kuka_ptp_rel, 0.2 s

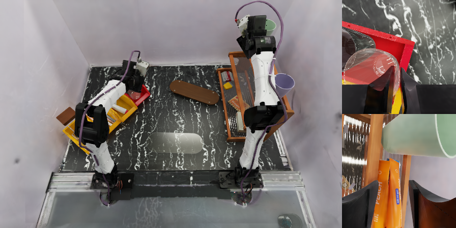R joints 1 120 143 -60 22 -34, 515 -379 347, 75 -37 -54, 9 -76 64, 48. L joints -13 108 86 -27 3 13, 471 190 130, 63 -21 -74, -42 -90 -10, 5. Camera -176 2 947, 50 2 -86, 0 -100 -2

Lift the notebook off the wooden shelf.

R: PTP_REL {A1 1.70, A2 -0.97, A3 -1.46, A4 -2.74, A5 -2.60, A6 -2.48}
R: GRIP(38.5)
L: PTP_REL {A1 -3.88, A2 -2.10, A3 0.59, A4 -2.97, A5 -1.34, A6 -0.59}
L: GRIP(0.0)
